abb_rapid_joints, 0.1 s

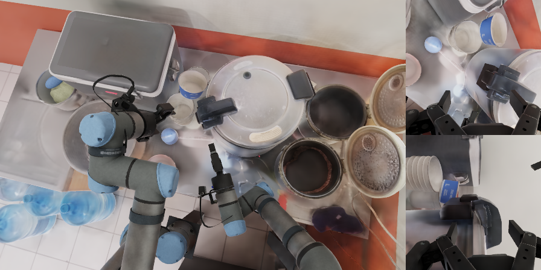R joints 138 -62 116 -234 -108 -91, 416 238 335, 86 50 0, 0 1 100, 79. L joints 93 -107 97 -101 -103 -57, 444 402 450, 37 -20 -91, 75 -51 42, 88. Camera 278 159 1224, 19 13 -97, 25 -96 -8
T_ROB_R: MoveAbsJ [138.4,-61.6,116.0,-233.8,-108.3,-90.9], vmax, fine, tool0;
T_ROB_R: g_MoveTo 78.7;
T_ROB_L: MoveAbsJ [93.4,-107.1,96.9,-101.1,-102.6,-56.6], vmax, fine, tool0;
T_ROB_L: g_MoveTo 87.6;

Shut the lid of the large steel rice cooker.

T_ROB_R: MoveAbsJ [139.3,-63.3,118.8,-235.1,-109.2,-90.5], vmax, fine, tool0;
T_ROB_R: g_MoveTo 87.4;
